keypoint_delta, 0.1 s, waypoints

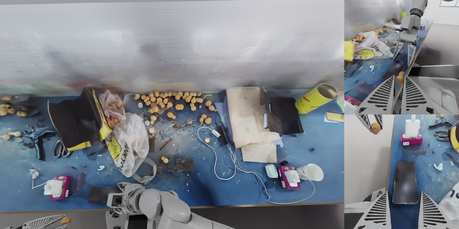R -236 764 -37, -61 79 2, 2 0 100, 82. L -398 665 -114, 73 57 36, 44 0 -90, 21. Base. Camera 786, 0 90 43, 100 0 0

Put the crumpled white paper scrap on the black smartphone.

R499485506500500496501501505 L499500499499500504503500496 B500500500
